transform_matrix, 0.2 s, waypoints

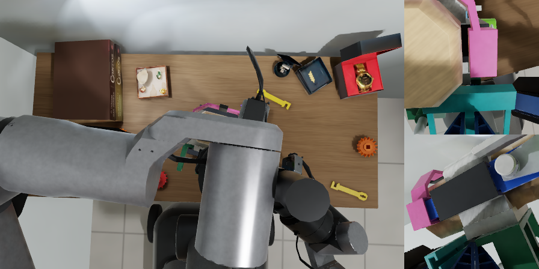R 267 -53 289, 61 75 26, -23 48 -84, 0. L 261 -37 325, 3 -6 -100, -25 -97 5, 7. Camera 292 5 858, 6 4 -100, 1 -100 -4
right matrix: 0.758 -0.230 0.611 0.267 -0.455 0.485 0.747 -0.053 -0.468 -0.844 0.263 0.289; gripper: 0.000
left matrix: 0.967 -0.255 0.029 0.261 -0.253 -0.966 -0.059 -0.037 0.043 0.049 -0.998 0.325; gripper: 0.007

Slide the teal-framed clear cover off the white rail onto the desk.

right matrix: 0.761 -0.228 0.607 0.268 -0.451 0.487 0.748 -0.048 -0.466 -0.843 0.268 0.291
left matrix: 0.967 -0.255 0.030 0.261 -0.253 -0.966 -0.059 -0.037 0.044 0.049 -0.998 0.325; gripper: 0.000
